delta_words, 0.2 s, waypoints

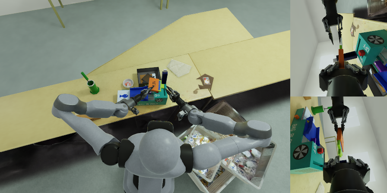R 161 988 587, -61 0 79, 15 -98 11, 32. L 52 990 590, 74 11 66, -17 99 2, 18. Camera 1249, 0 89 46, 100 0 0

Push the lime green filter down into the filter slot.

R left 10 down 16 away 12 tipaway 7 ccw 1 tipleft 1 close 1 L tipaway 0 close 18
